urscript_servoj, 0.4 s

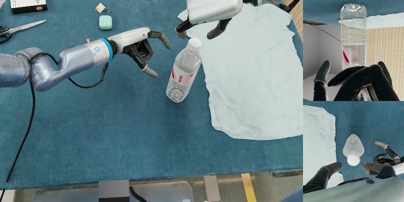R joints 69 -63 -7 -35 -140 89 43, 432 -187 259, 0 0 -100, -3 100 0, 48, tips -3 92 126, -14 134 145, -27 84 109, -35 82 78, -49 87 64. L joints -78 -107 -7 -41 87 37 -63, 459 -120 127, -41 -90 -14, 91 -41 1, 92, tips 29 70 138, 40 149 145, 49 71 97, 49 79 70, 61 81 55. Camera -3 2 722, 49 -13 -86, -8 -99 11
servoj([1.1998, -1.1080, -0.1262, -0.6131, -2.4477, 1.5576, 0.7497]) # right
rq_move(133) # right
set_thumb([-0.003, 0.092, 0.126]) # right
set_index([-0.014, 0.134, 0.145]) # right
set_middle([-0.027, 0.084, 0.109]) # right
set_ring([-0.035, 0.082, 0.078]) # right
set_little([-0.049, 0.087, 0.064]) # right
servoj([-1.3674, -1.8611, -0.1230, -0.7195, 1.5226, 0.6377, -1.1026]) # left
rq_move(16) # left
set_thumb([0.029, 0.070, 0.138]) # left
set_index([0.040, 0.149, 0.145]) # left
set_middle([0.049, 0.071, 0.097]) # left
set_ring([0.049, 0.079, 0.070]) # left
set_little([0.061, 0.081, 0.055]) # left

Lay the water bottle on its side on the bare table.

servoj([1.2009, -1.1091, -0.1280, -0.6121, -2.4498, 1.5595, 0.7528]) # right
rq_move(138) # right
servoj([-1.3757, -1.8715, -0.1513, -0.7389, 1.4861, 0.6176, -1.0475]) # left
rq_move(1) # left
